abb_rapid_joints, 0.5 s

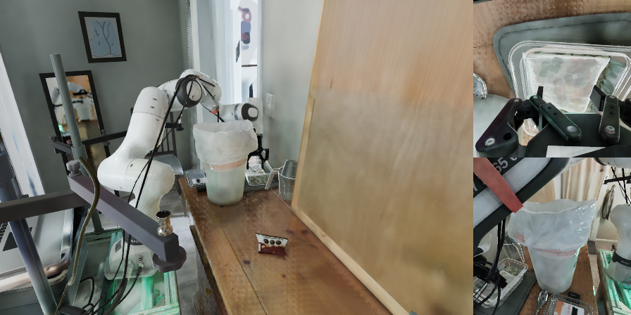R joints 58 36 -26 -89 2 106 131, 531 336 58, -8 -31 -95, 99 -12 -4, 71. Camera 77 -878 635, 26 89 -37, 96 -28 0
MoveAbsJ [57.6,36.1,-25.5,-89.2,2.1,106.5,130.8], vmax, fine, tool0;
g_MoveTo 70.8;

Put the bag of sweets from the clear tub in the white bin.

MoveAbsJ [57.8,34.8,-26.0,-88.0,1.7,104.0,130.5], vmax, fine, tool0;
g_MoveTo 31.4;
